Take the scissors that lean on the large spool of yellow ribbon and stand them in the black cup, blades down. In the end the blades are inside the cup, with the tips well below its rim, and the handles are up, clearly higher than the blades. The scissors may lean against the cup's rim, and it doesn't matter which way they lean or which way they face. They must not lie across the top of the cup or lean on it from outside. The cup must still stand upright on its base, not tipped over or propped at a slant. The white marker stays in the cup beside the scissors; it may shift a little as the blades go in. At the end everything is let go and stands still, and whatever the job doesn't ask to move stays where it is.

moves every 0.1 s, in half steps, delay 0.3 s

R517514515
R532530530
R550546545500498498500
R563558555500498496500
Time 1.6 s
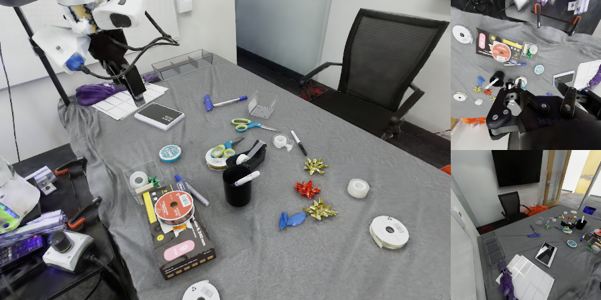C541 R436573383500598519433486573088e324477342

R565556551
R569556552500496496500
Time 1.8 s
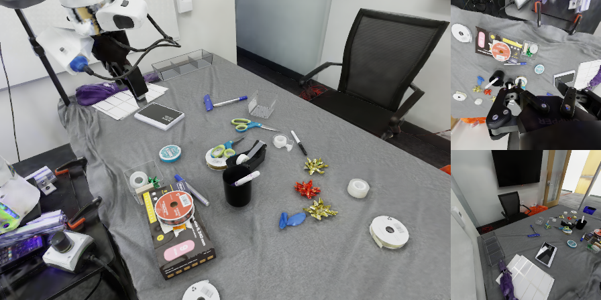C541 R438575385501598519433487573088e325477343

R572556550500494494500
R574554550502492492500
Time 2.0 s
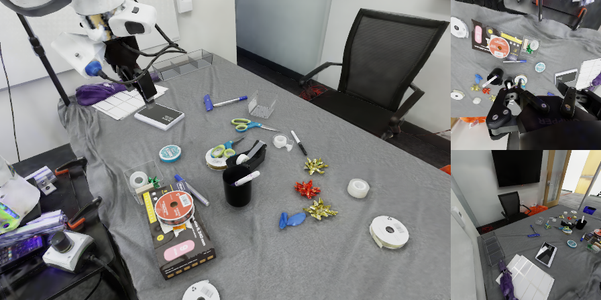C541 R441579389502598519432487573088e330475346

R574558550502492492500
R574560550502492492500
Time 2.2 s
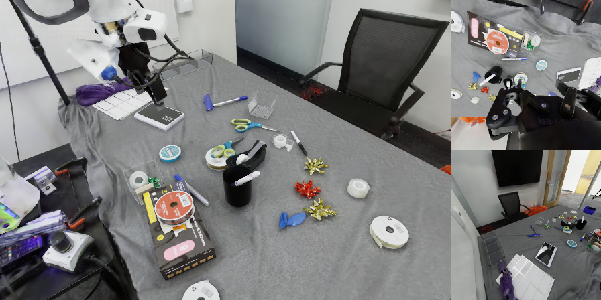C541 R446584394503598519432488572088e338475350

R574560548500494494500
R576562548500494492489
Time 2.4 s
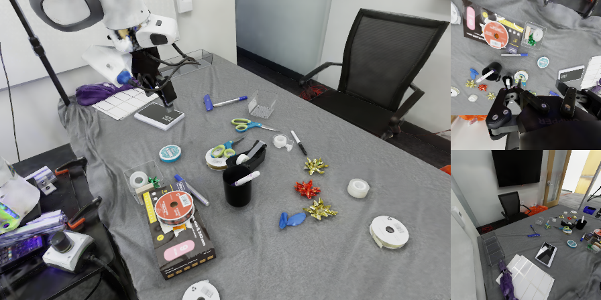C541 R450588398504598519431489571088e343474354

R576564550500492492489
R576564550500492492492
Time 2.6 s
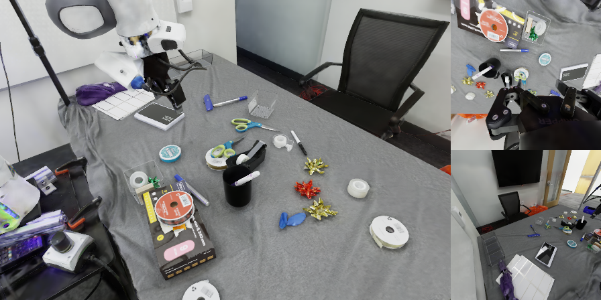C541 R453591400505598520430490570088e347475358

R574566550498492492494
R576568550499492490494
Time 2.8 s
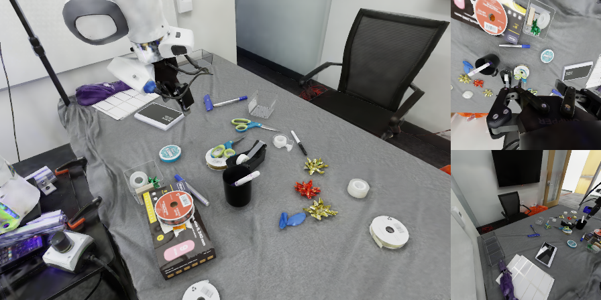C541 R457595404507598520429490570082e353475363

R571568552501492490495
R571570552501492490494
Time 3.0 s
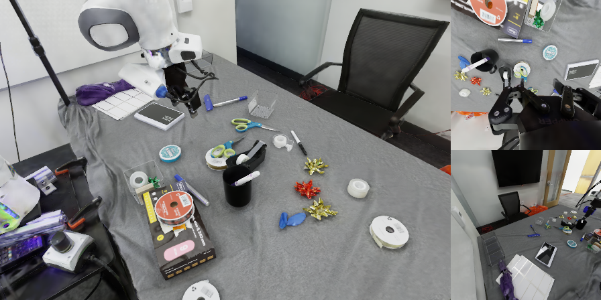C541 R462600408508598520428491569077e358477368

R569572552501490490494
R570572550501490490494
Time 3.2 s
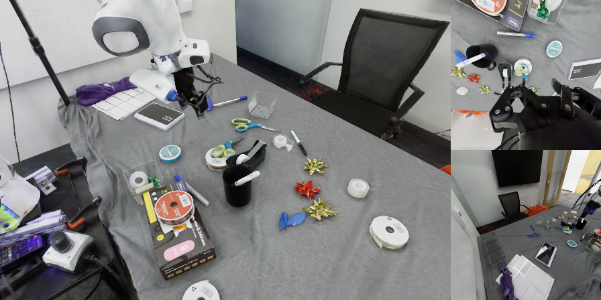C541 R466605411510597520427493568071e363479373

R568576548501490488492
R568578546501490488492
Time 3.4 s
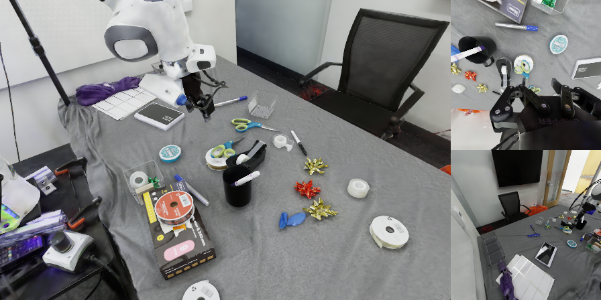C541 R470609415511597521426494567067e368482378

R564578541501492488494
R558574537503492490500
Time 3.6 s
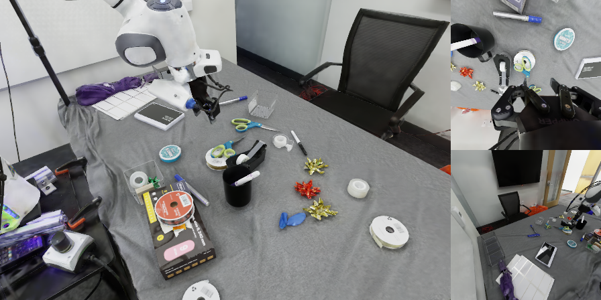C541 R474614419513597521425496565064e372485382

R550564531503492490500
R545554524502494492500
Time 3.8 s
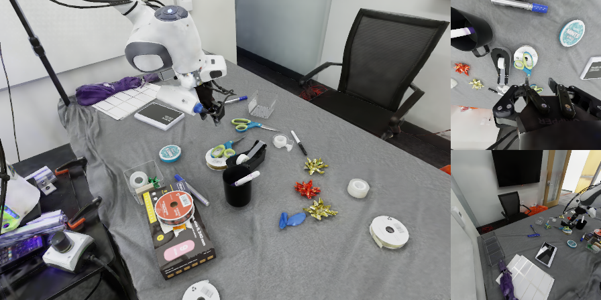C541 R477620422515597521423498564056e376489386

R537544520502494492500
R529530516502496494500
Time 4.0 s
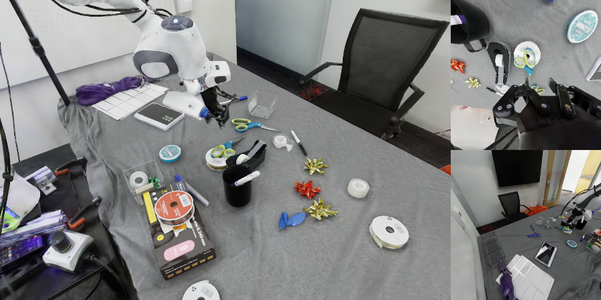C541 R480625425517596521422500563056e380493389

R523524513502496494500
R521520511502496496500
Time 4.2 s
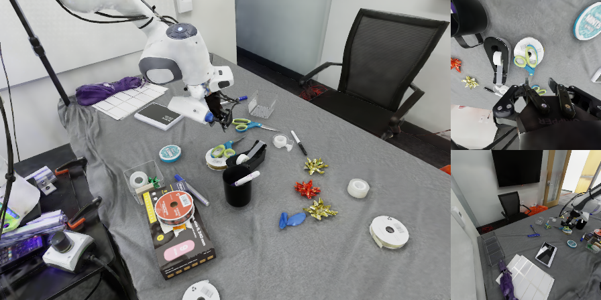C541 R483629426518596521422501562056e384496391

R518518509
R518520509
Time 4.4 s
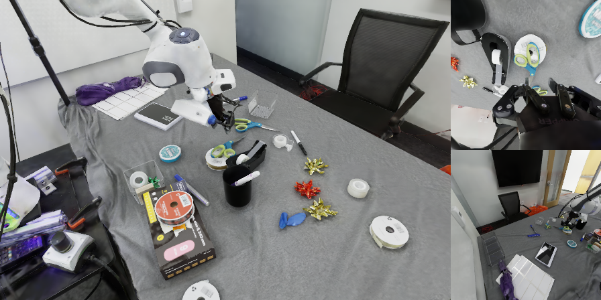C541 R484632427518596521421502562056e385498392

R516520507
R516522509
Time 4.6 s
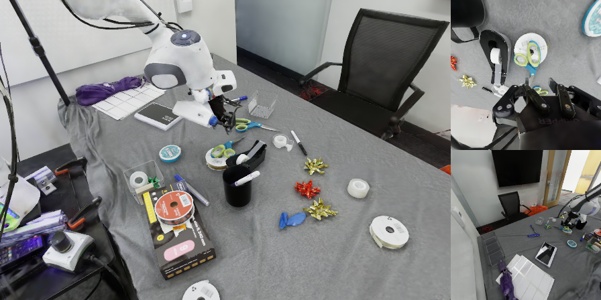C541 R485633428519596521421502561056e386499392

R514518507
R514512505
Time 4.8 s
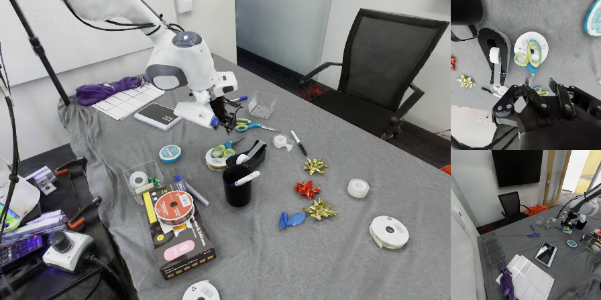C541 R485634428519596521421502561056e387500393

R512506505
R510502503
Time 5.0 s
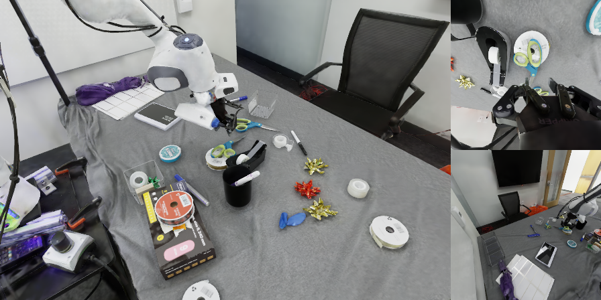C541 R486636429519596521421502561056e388501393

R508502502
R508502502
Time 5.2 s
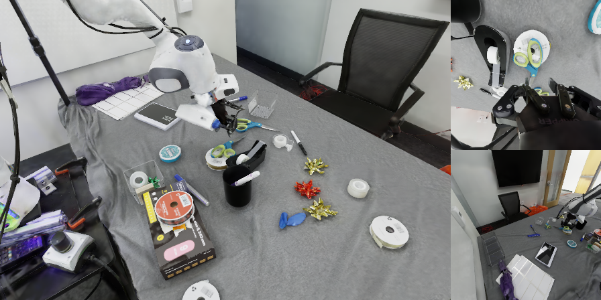C541 R486637429519596521421502561056e388501393

R506502500
R506502500
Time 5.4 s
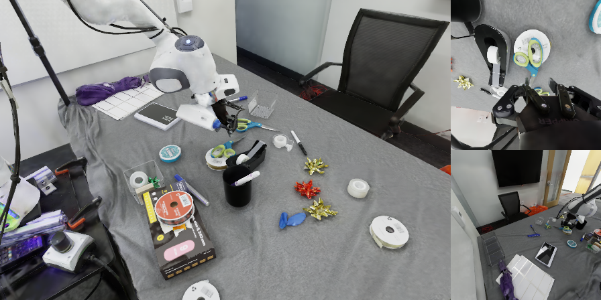C541 R486637429519596521421502561056e389502393

hold
hold
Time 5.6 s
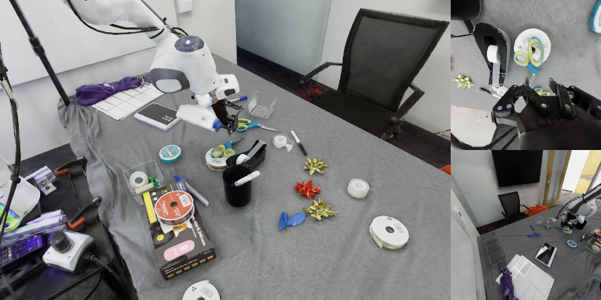C541 R487637429519596522420502561056e389502393

hold
hold
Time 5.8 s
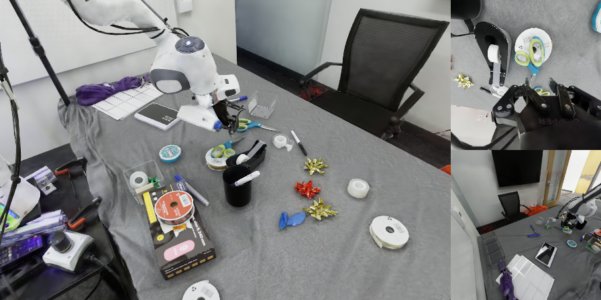C541 R487637429520596522420502560056e389502393

hold
hold
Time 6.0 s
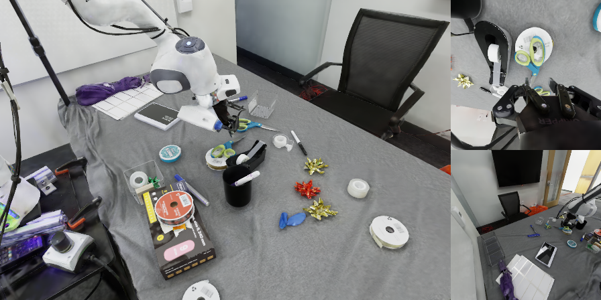C541 R487637429520595522420502560056e390502393

hold
R506522504
R511542511
R513542511
R515550511498500502500
R517548511
R517542511
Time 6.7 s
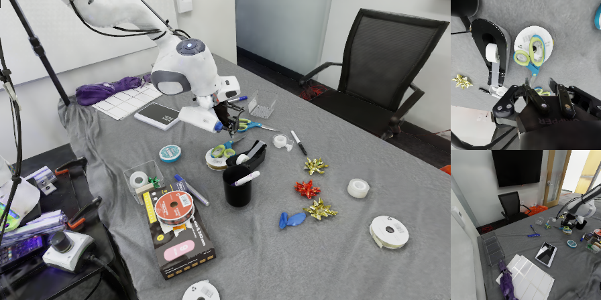C541 R488640430519595522420502560056e391504394

R516534509500502502500
R514528509
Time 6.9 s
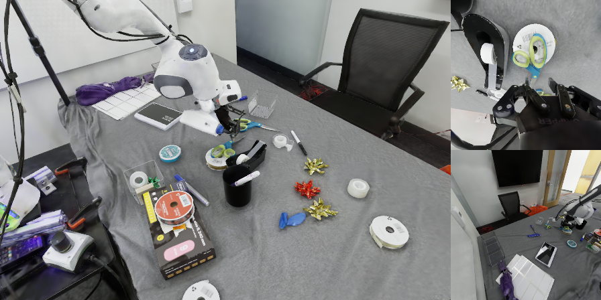C541 R488643430519596522420502560056e392506395

R512524507
R510520507
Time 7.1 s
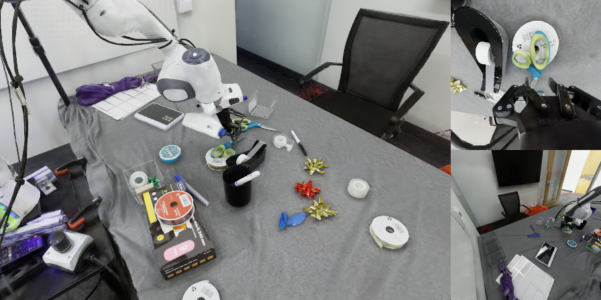C541 R489647431519596521420502560056e394509396

R508520506
R506514506
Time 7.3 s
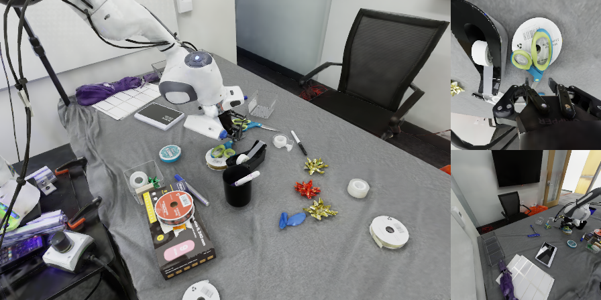C541 R490648432518596521420502560056e395511396

R506514506
R506514506
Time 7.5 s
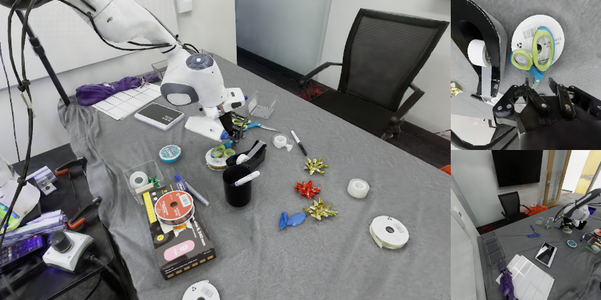C541 R490650432518596521420502560056e396512396

R504512504
R504508502
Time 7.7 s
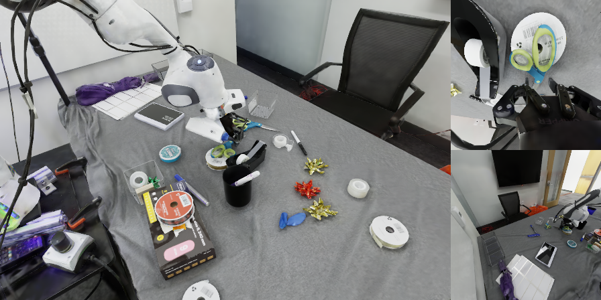C541 R491651432518596521420502560056e396513397

R502504502
hold
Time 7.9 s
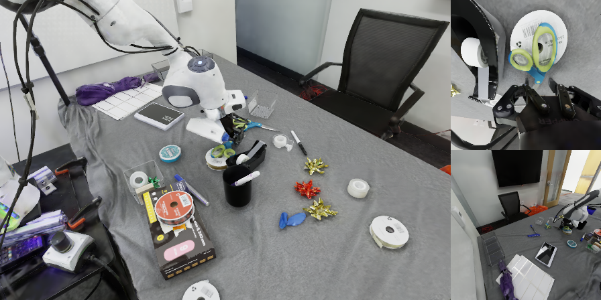C541 R491652433518596521420502560056e397514397

hold
R502500500500502500460
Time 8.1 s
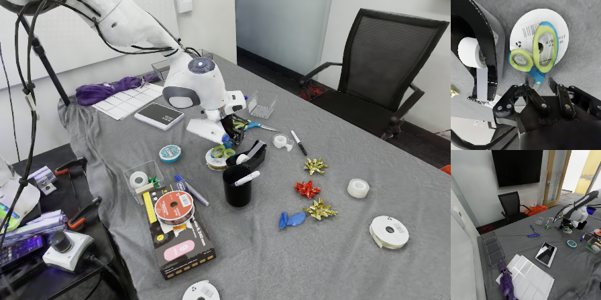C541 R491652433518596521420502560056e397514397

R502500500500502502460
R500500500500502502460
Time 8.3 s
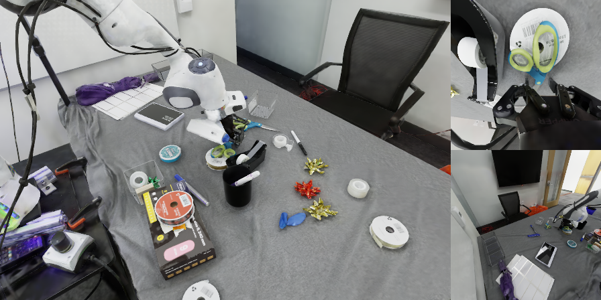C541 R491652433518596522420502560056e397514397

R500500500500502502460
R498502500500502502466
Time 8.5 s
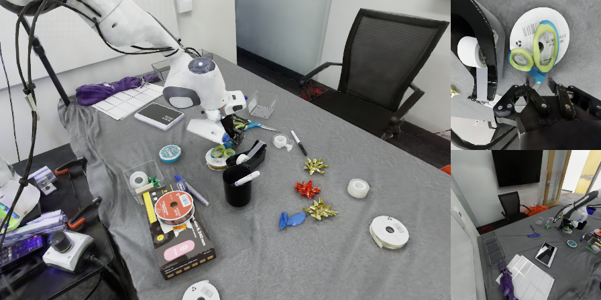C541 R491652433518596522420502560044e397514397

R498502500500500502475
R498502500500500502479
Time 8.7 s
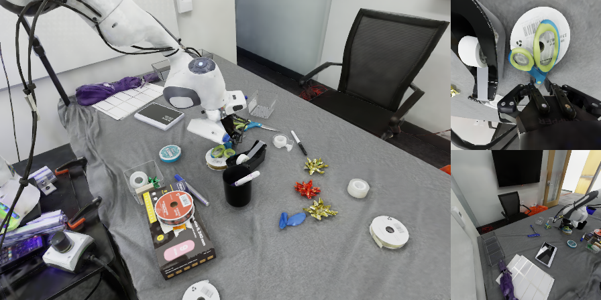C541 R491652433519596522420502560029e397514397

R498502500500500502479
R498502500500500502479
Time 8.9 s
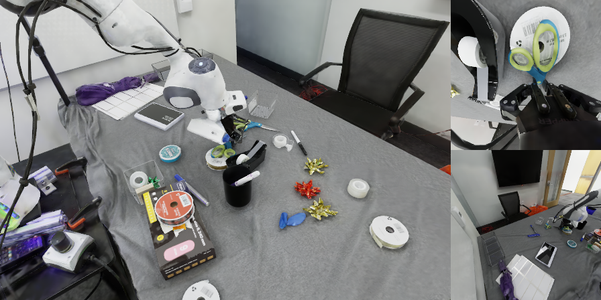C541 R491652433519596522421502561021e397514397

hold
hold
hold
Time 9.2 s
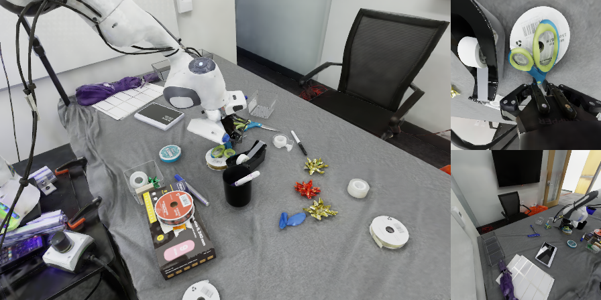C541 R491652433519596522421502561021e397515397

hold
hold
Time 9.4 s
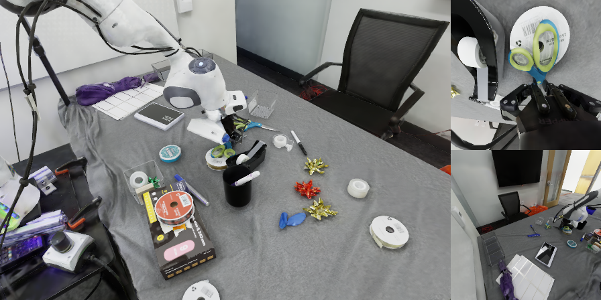C541 R492652433518596522421501561021e397515397

hold
hold
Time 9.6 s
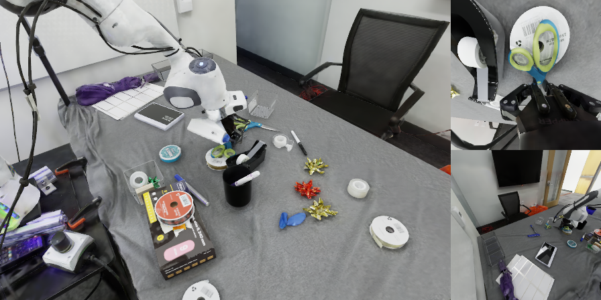C541 R492652433518596522421501561021e397515397

hold
hold
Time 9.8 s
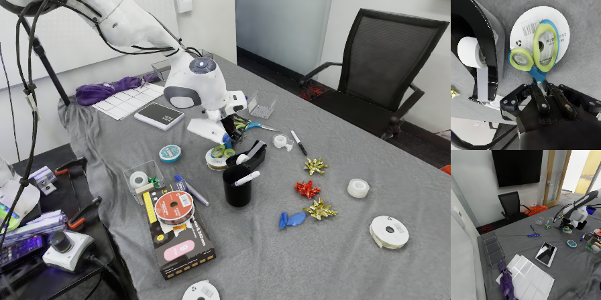C541 R492652433518596522421501561021e397515397

R498472498
R498444496498498500490
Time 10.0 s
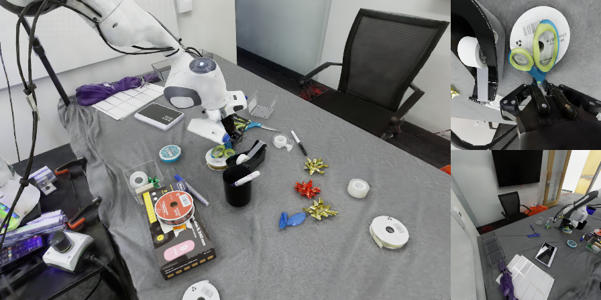C541 R492652433518596522421501561021e397515397

R497406486490492503490
R499368476482488507490
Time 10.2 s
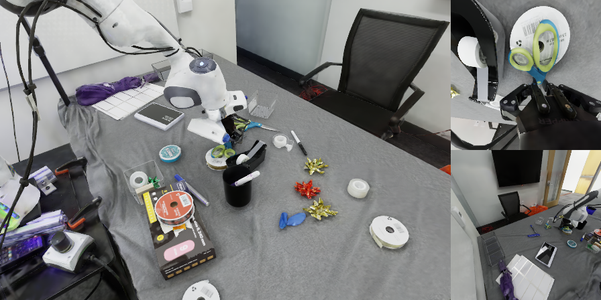C541 R492652433518596522421501561021e397515397

R498346464471484511490
R496338458465480512490
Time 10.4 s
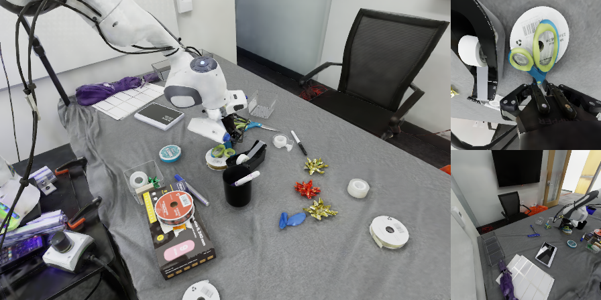C541 R491651433517596521420501560021e397514397

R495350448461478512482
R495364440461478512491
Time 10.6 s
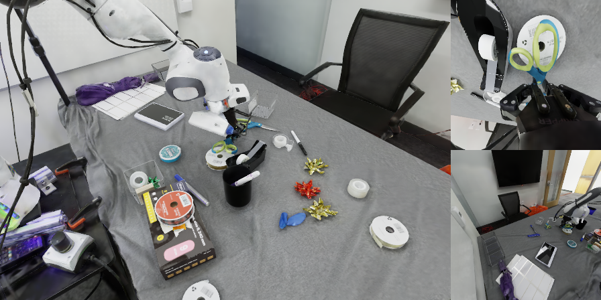C541 R492644431513598516417502556020e394510397

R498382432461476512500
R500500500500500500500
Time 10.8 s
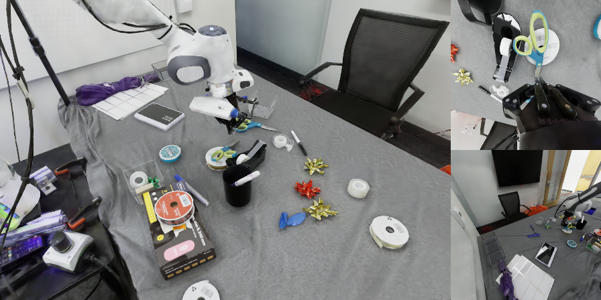C541 R492631426508600505413504549002e389505397

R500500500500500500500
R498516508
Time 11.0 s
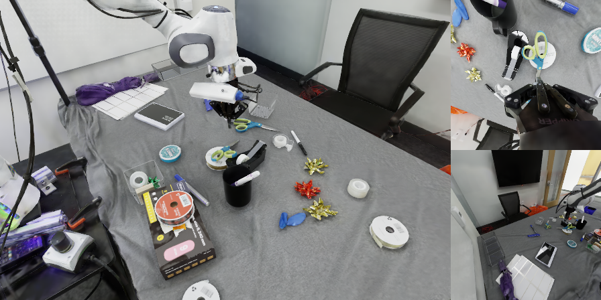C541 R492624422505600497411506545000e387503397

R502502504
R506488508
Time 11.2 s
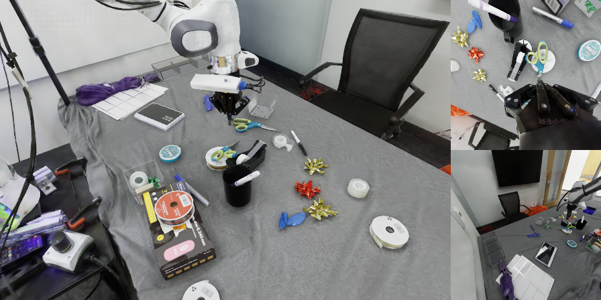C541 R492621420503600493410506543000e387502397

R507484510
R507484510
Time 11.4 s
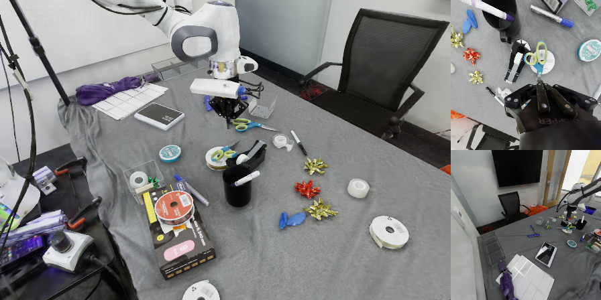C541 R491624419502600493410505543000e387503397

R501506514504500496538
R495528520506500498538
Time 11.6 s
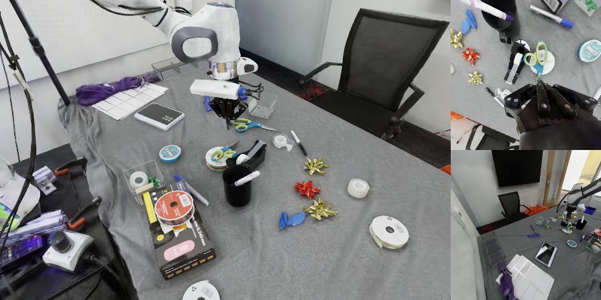C541 R491624419502600492410505543000e388503397

R493530518506500498535
R491544522508500498526
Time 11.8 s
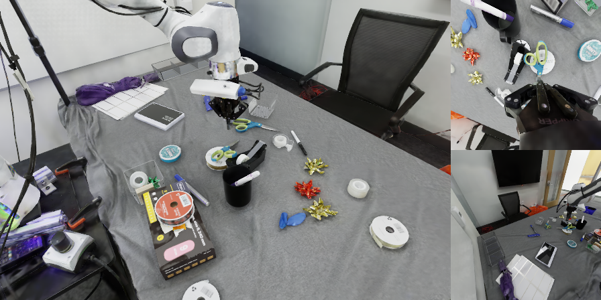C541 R491624419502600493410505543001e388503397

R491548520508500498517
R489548519508500500508
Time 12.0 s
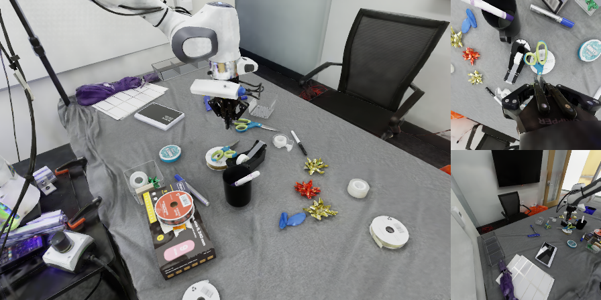C541 R491625420502600492410505543016e388504398

R491544518510500501500
R495532516510500499500
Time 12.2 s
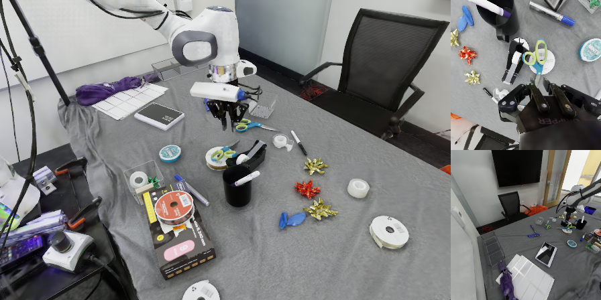C541 R490628421502600493410505543034e388505398

R497526514510500499500
R497522512508498498500
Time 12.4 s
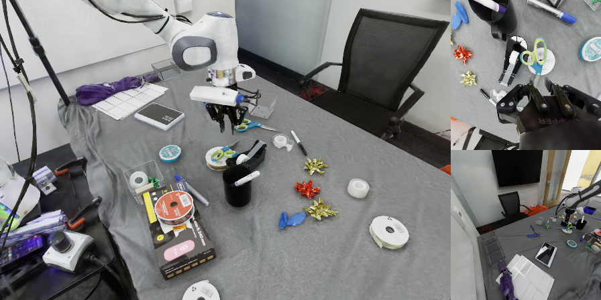C541 R489631421501600493410504543038e389506399

R495522512510498499500
R495522512510498501500
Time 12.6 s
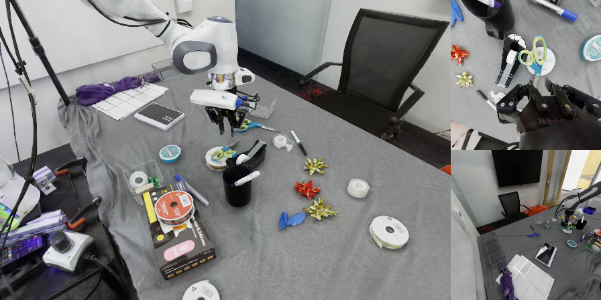C541 R489633422501600493410503543038e390507399

R495524512510498501500
R497522510508496500500
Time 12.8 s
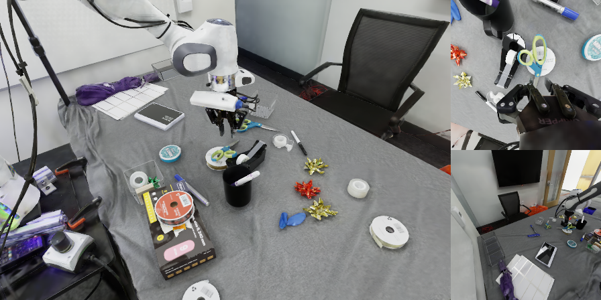C541 R488635422500600494410503544038e390507399

R499516510508496498500
R501510512508496498500
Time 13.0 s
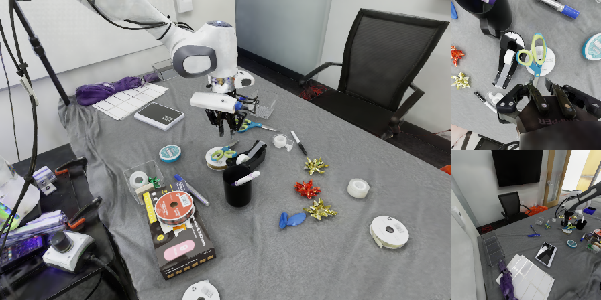C541 R488636422500600494410502544038e390508399

R503506512508496496500
R503504510508496498500
